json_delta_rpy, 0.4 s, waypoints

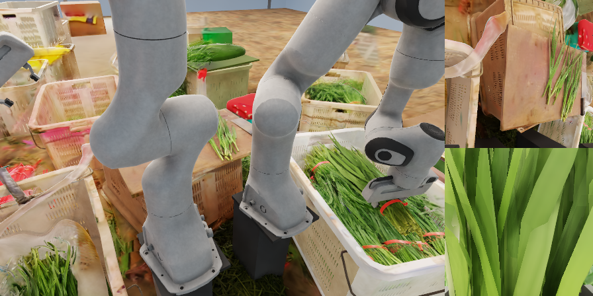R -192 -490 -16, 12 -4 -99, -32 -95 0, 67. L 366 393 344, 5 -57 -82, 8 -82 57, 78. Camera -476 284 603, 72 -42 -55, -50 -86 0

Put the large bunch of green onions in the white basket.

{"right": {"position": {"x": 3.0, "y": -0.8, "z": -1.5}, "rotation": {"roll": 0.2, "pitch": -0.6, "yaw": 0.0}, "grip": 0.99}, "left": {"position": {"x": -0.1, "y": -0.1, "z": 0.0}}}
